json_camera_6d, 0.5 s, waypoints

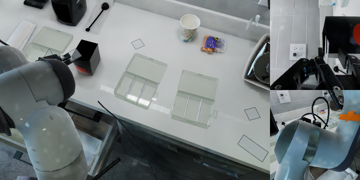R -274 -128 1012, 82 -52 25, 1 45 89, 30. Camera 962, 0 -45 -89
{"arm": {"position": [-0.274, -0.128, 1.012], "rotation": [0.578, 0.727, -0.371, 0.009, 0.449, 0.894], "gripper": 0.030}}

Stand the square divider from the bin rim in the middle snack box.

{"arm": {"position": [-0.272, -0.131, 1.010], "rotation": [0.593, 0.716, -0.368, 0.003, 0.455, 0.891], "gripper": 0.000}}
